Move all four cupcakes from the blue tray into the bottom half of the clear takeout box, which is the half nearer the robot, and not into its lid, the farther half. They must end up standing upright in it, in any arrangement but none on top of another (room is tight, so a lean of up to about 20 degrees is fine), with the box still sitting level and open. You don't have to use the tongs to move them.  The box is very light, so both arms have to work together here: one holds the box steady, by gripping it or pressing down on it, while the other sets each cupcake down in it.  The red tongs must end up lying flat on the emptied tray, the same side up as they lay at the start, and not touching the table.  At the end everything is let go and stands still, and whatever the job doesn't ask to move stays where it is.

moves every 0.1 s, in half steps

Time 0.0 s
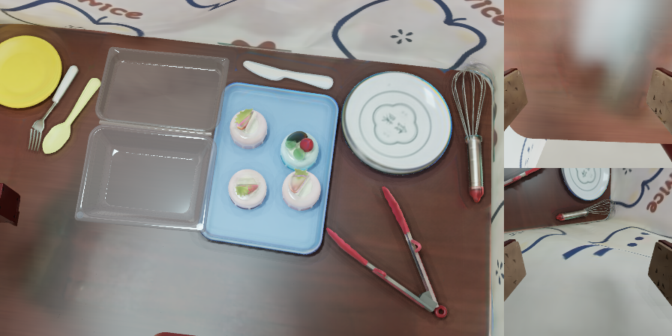C573 R596701300502583555515445582074e555596221 L397761313499600502600501492074e376743272

R473516513502498502500 L523494509504500500500
R443538525503494506500 L548488518508502499500
R419554534503492508494e544488535 L564484527512502499500
R402562540503492510494e564486551 L572482530514502496500e525486527
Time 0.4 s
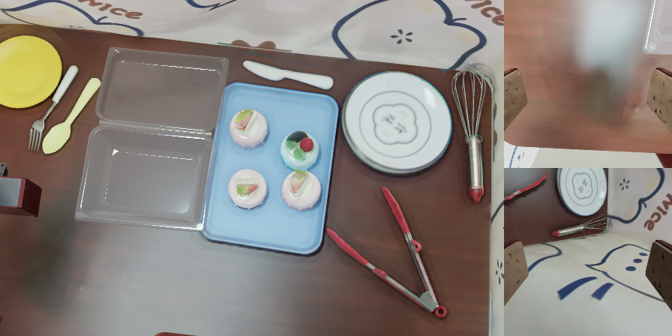C573 R584708307498581558513442581070e557596226 L408759317500600509600501492074e382742275

R396564540503492512494 L576480529512502497500e526482529
R396566540503492512495 L574480530512502499500
R395568532503492512493e458544571 L574480530514502498500
R394568527503490512494e439554562 L574480530514502498500
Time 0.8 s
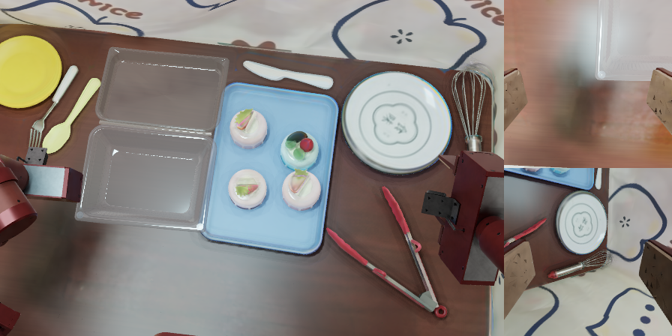C573 R562722316488578561511440579062e556602240 L423755324501598518600501492074e389739281

R394566521503490512494 L576482529512502499500
R389568511505488511494 L576482529512502499500
R390566503505488511493 L574480530512500499500e535478524
R391566497506490513494e515544575 L574480530512502497500e535476524
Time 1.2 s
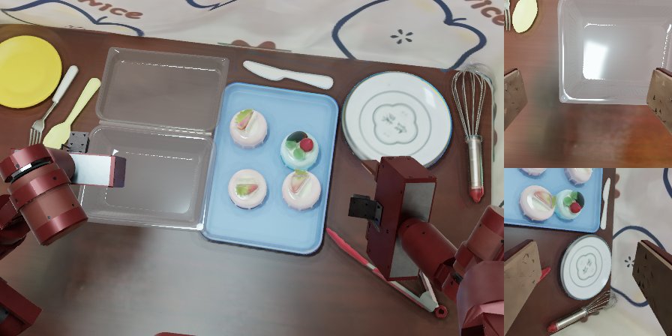C573 R538736319476574563507436577054e546614252 L440752330501596527600501492074e399735285

R390564487506490515493e520552580 L574480530514502498500
R393562478506490517494 L576480527514500498500
R394562468506488515493 L565482525510502499500
R393560462506488515494e520590582 L557484521510502499500
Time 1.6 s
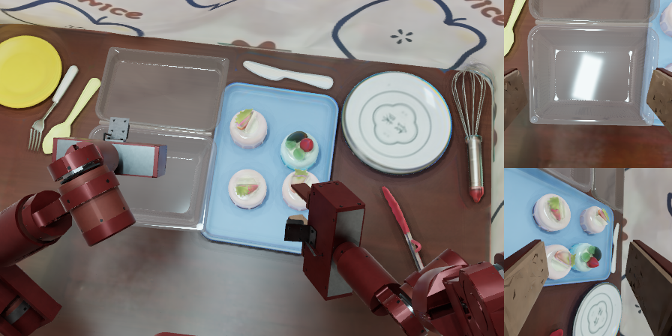C573 R514748314462567564506432573045e548629267 L454749336502593536600501492074e407732288

R395558460506488515494e522604580 L532488512506502497500
R397560460506488515495 L508496503e493488511
R399564464506490515494 Le487490512
R399568466506490513495e516642550
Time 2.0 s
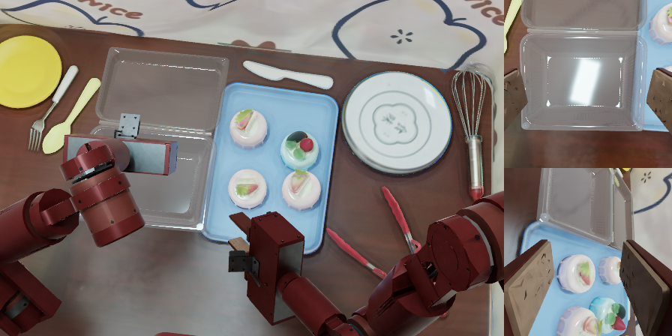C573 R491761307449557564506428569038e550652280 L457748337503593537600500491074e407730290

R421568477501494508500e516628534
R443568491498498504500
R471538495
R493512495e511522505
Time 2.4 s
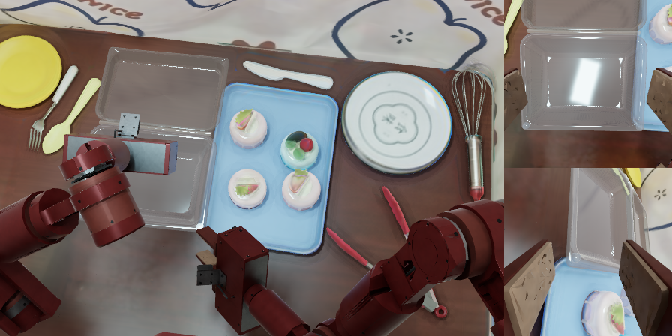C573 R480771305445555563506428569037e550670284 L457748337503593537600500491074e407730290

Re513512507
R504502500
hold
hold
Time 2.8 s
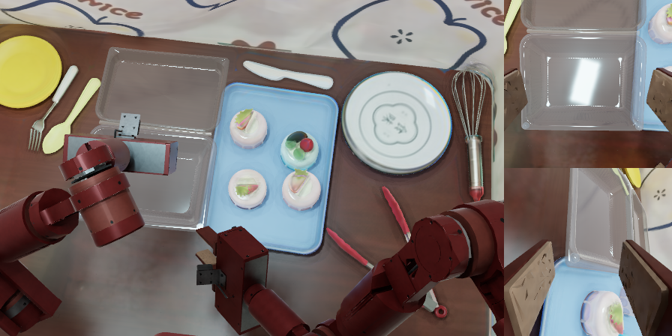C573 R480771305445555563506428569037e551671284 L457748337503593537600500491074e407730290

hold
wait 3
R509516487 L532508498500508500500
R517532472500504500500 L562518497500518500500
R510522481e525548509 L592528493502528500500
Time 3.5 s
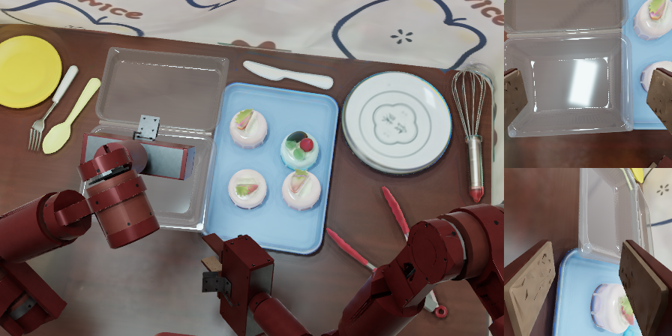C573 R482775302446555564507427568037e552676284 L467750337507593537598500481074e411729290

R501506494e540538515 L614536493502534500500
L622538492502536500500e537478508
L622536492502536498500e538472512
Re531526510 L620536492502536500500
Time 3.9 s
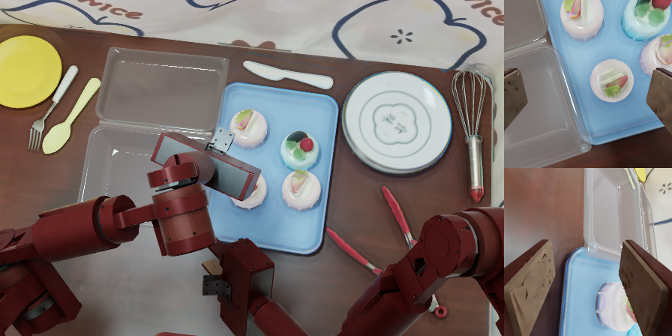C573 R482775302447555564507428569037e556680286 L493759335518592535589500455074e420725290

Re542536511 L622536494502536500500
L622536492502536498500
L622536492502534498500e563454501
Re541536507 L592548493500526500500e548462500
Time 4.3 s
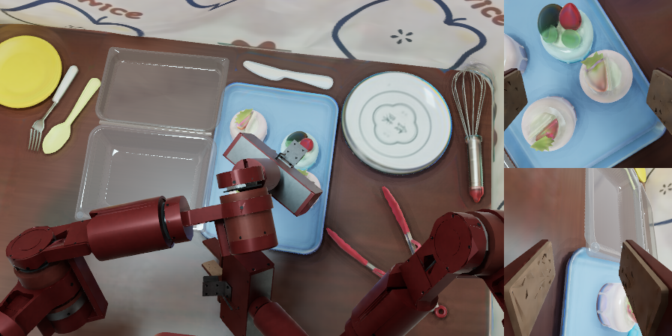C573 R482775302446555564507428569037e560684287 L519768333527591530574500433074e432718290

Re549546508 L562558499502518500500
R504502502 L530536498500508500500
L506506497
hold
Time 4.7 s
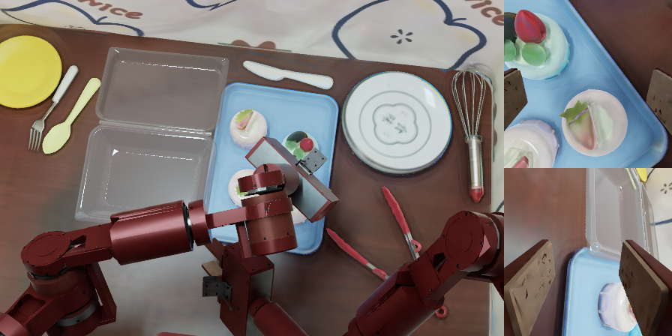C573 R482775302447556564508428569037e564688288 L524774333528591529570501428074e437716288

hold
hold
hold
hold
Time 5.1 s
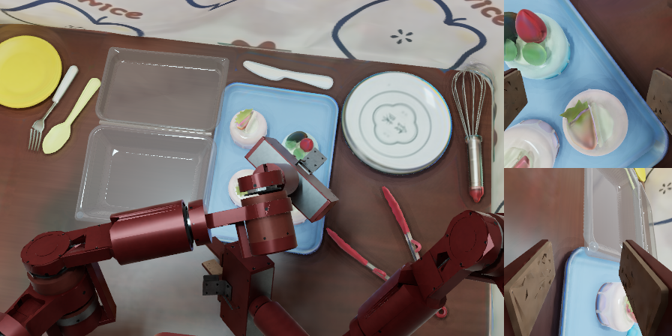C573 R483775302447555564507428569037e565689288 L524774333528591529570501428074e437716288

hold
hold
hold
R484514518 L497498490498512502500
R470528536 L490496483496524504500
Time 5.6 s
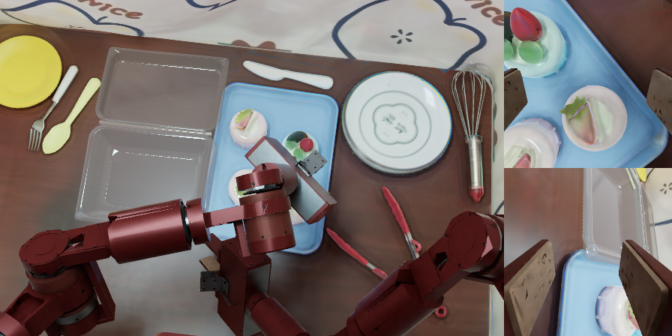C573 R480777305447555564507428569037e565690288 L524774331529592526565501424074e436716289

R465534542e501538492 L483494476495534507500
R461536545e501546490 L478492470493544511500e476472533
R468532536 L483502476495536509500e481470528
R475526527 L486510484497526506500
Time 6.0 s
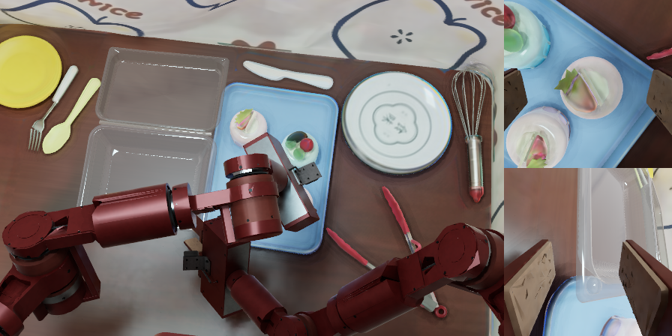C573 R473784314447556564508428569037e564697286 L520773326529595514541501409074e432712293

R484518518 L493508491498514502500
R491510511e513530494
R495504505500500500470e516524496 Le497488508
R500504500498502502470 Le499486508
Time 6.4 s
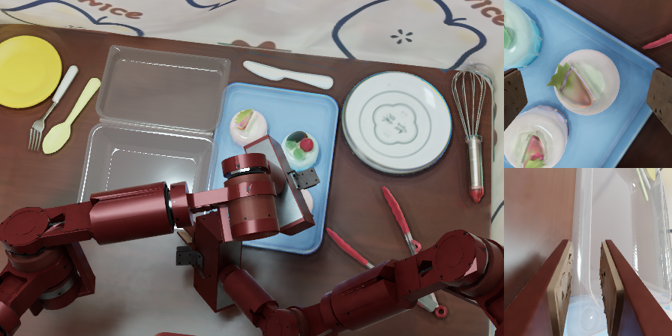C573 R471786315446555564507428569014e564701285 L519774325529595512537501407074e431711294

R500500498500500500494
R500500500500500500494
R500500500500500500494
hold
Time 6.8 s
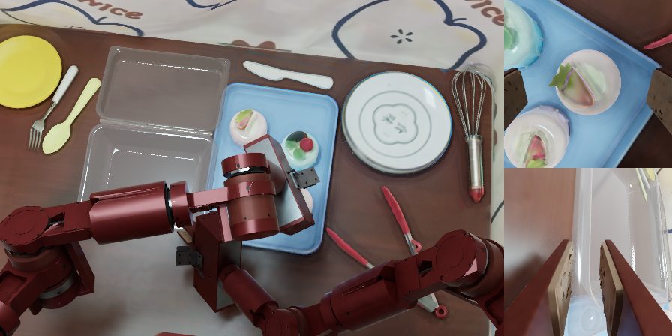C573 R471786315446555564507427568014e564702285 L519774325529595512537501407074e431711295

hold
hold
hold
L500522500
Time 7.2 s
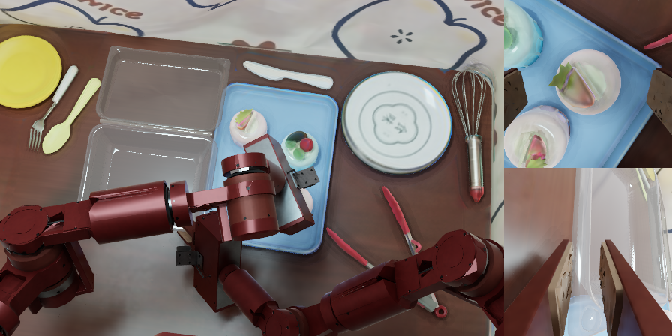C573 R471786315446555564507427568014e564702285 L519775325529595512537501407074e431711294

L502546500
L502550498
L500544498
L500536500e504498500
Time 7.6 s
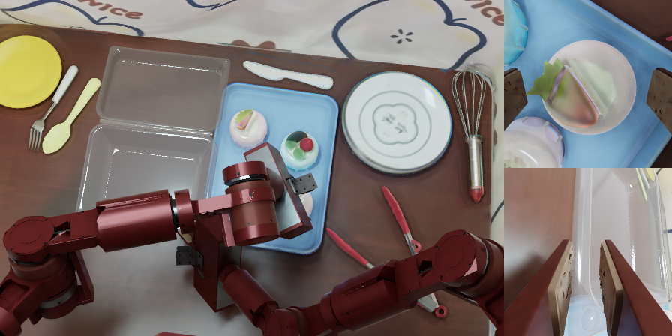C573 R471786315446555564507427568014e564702285 L520785325529595512537500407074e431715292

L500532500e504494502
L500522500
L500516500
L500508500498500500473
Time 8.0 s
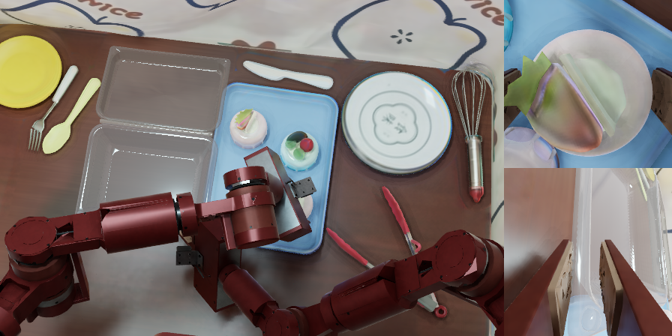C573 R471786315446555564507427568014e564702285 L519789325529595512538500407066e431715292

L500502500498500502473
L500500500500500500489
L500500498500500500489
L498502500500500500489
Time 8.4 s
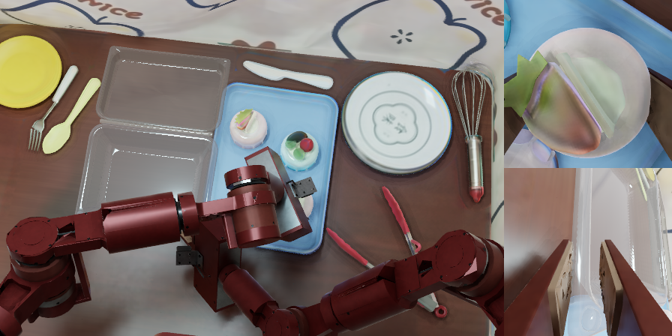C573 R471786315446555564507427568014e564702285 L519789325529595512537500407059e431714292

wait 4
L500464500
L502428500
L475410509502490500490
L448404516502478500490
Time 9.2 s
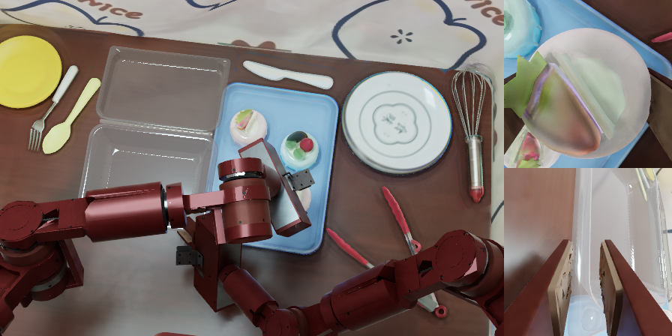C573 R471786315446555564507427568014e564702285 L516774325528595513543500410059e426711297

L411446529500462502490
L387486533500448500490e408514523
L376500527500446500490
L371502519500448502490
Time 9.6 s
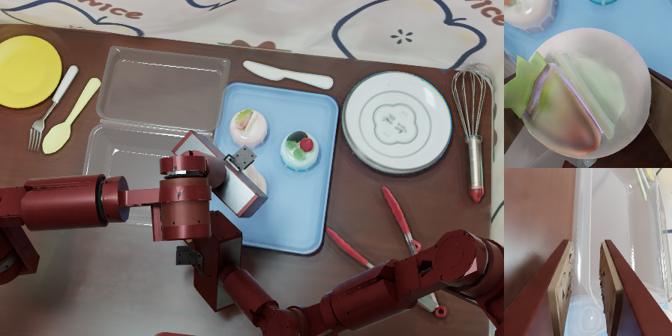C573 R471786315446555564507427568014e564701285 L492770331521595523574500433059e408713301

L371502503500448502490
L372502493500448500490
L380516488500452500490e424552467
L385532485500454502490e431556458
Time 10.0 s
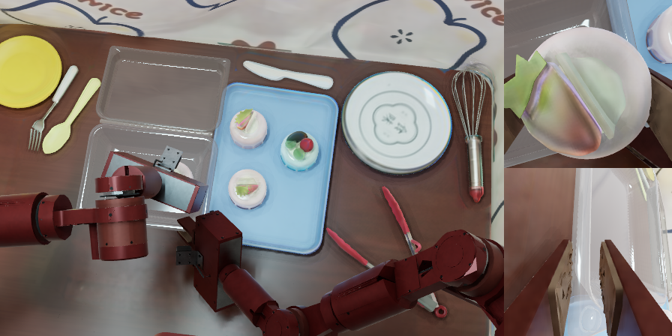C573 R471786315446555564507427568014e564701285 L465772330510595529594500466059e391721297

L434558490500474500490
L482578498
L498564502
L498544504
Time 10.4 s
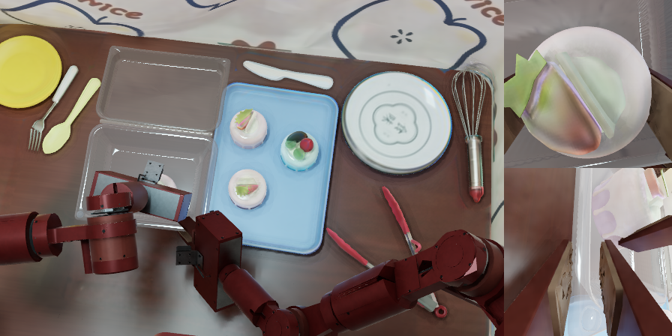C573 R471786315446555564507427568014e564701285 L460785329508595530596500473059e386728291

L500530502
L500520500
L500510500500500500515
L500502500500500500515
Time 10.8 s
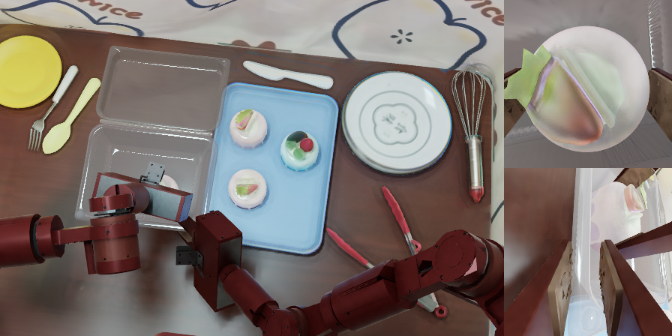C573 R471786315446555564507427568014e564701285 L460788330508595530596500473071e385729290

hold
hold
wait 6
L500464500
L500430500
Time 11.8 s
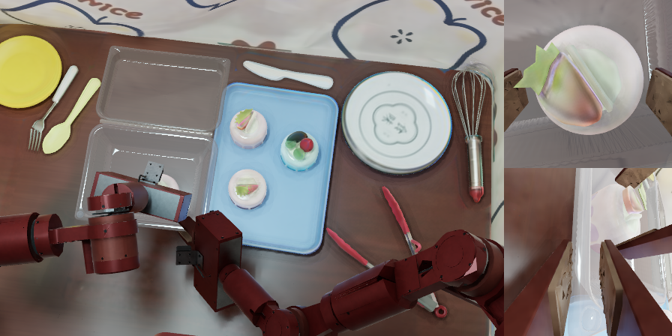C573 R471786315446555564507427568014e564701285 L460784329508595530596500473073e386727291

L523414509502508500500
L548406516504514498500
L584442528507524495500
L609482537509532495500
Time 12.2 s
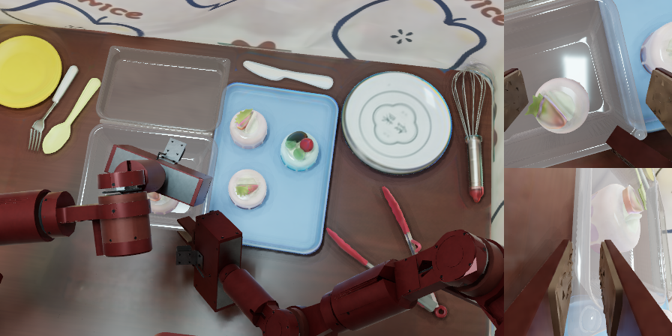C573 R471786315446555564507427568014e564701285 L473769335515594532591500459073e395720298

L617496537509532493500e573486507
L619498536509532493500e573486503
L619498536509534493500
L619496536509534493500
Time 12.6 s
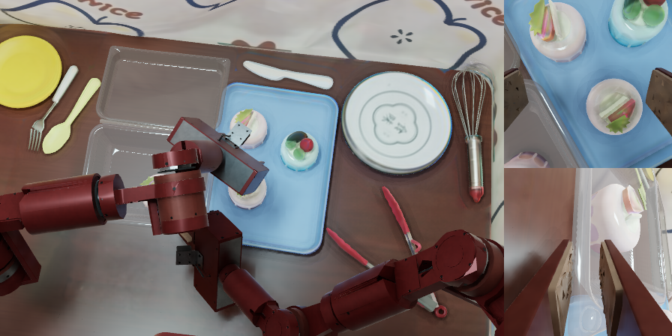C573 R471786315446555564507427568014e564701285 L496769342526591533579499439073e409716299

L617498537509532493500
L617498537509532493500
L592520525505526493500
L564540517504518496500
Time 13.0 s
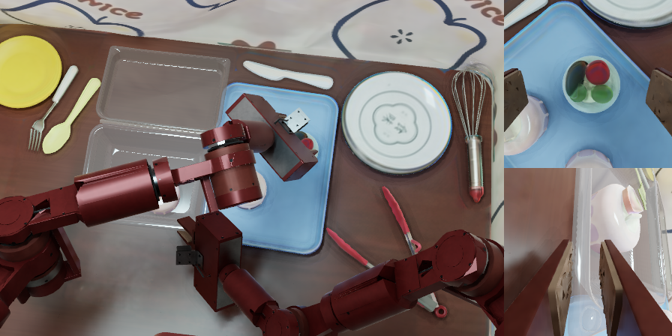C573 R471786315446555564507427568014e564701285 L521772350539587531561500421073e427710297

L531526508502508498500
L510504499
hold
hold
L500522502
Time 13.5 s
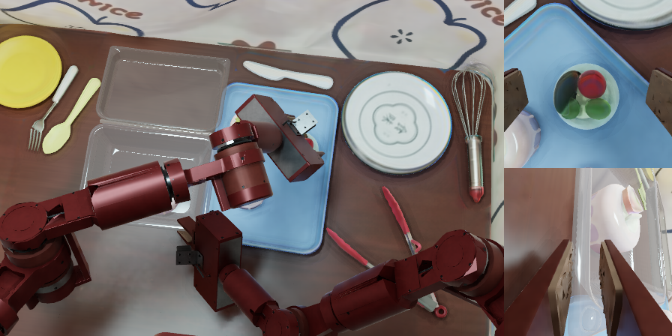C573 R471786315446555564507427568013e564701285 L523775351540587530560500420073e431710295

L498546502
L498550500
L502544498
L502538498
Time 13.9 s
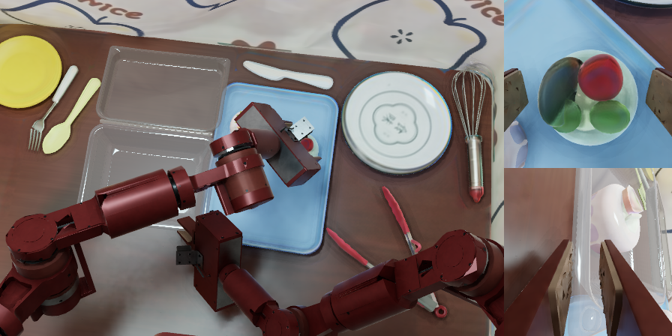C573 R471786316446555564507427568013e564701285 L523784351540587530560500420073e432713292

L500532498e508498497
L500524498e504494502
L500514502
L500508500500500500474
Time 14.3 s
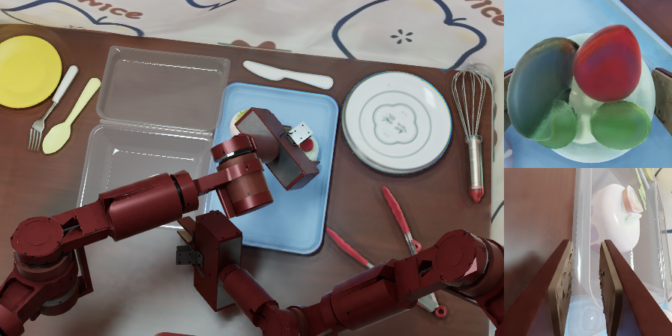C573 R471786316446555564507427568013e564701285 L523789351540587530560500420066e434713292

L502502498500500500474
L500500500500500500489
L500500500500500500489
L500500500500500500489
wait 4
L500464500
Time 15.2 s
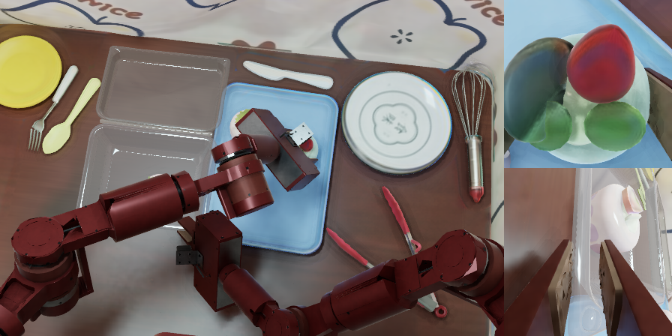C573 R471786316446555564507427568013e564701285 L523788350540587530560500420059e432713293

L500430500
L476412499502512500490
L455406491500524500490
L416444486500542502490
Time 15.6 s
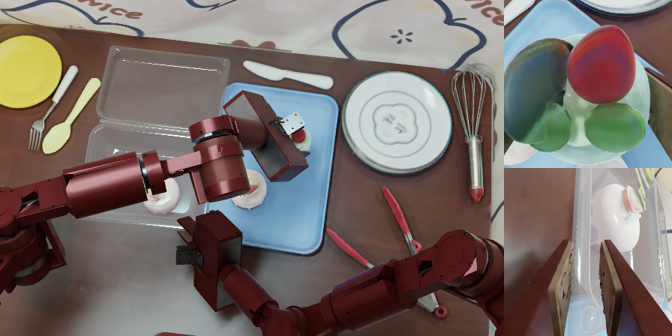C573 R471786316446555564507427568013e564701285 L516771348544587524547501412059e419708300

L389482477500558500490
L376500474498560500490
L378502472498562500490
L378500472498562500490
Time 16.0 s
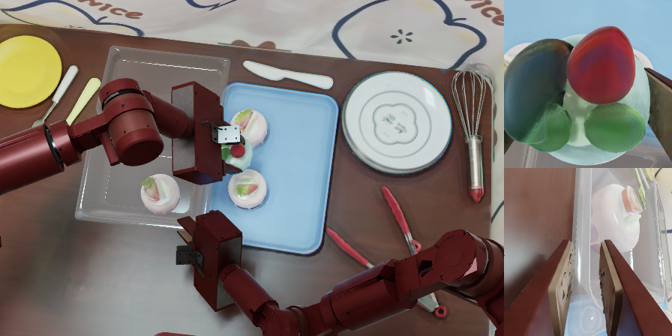C573 R471786316446555564507427568013e564701285 L490770342549587500498501400059e395708304

L378500470498560500490
L380500472498560498490
L380500472498562500490
L380498470498562500490
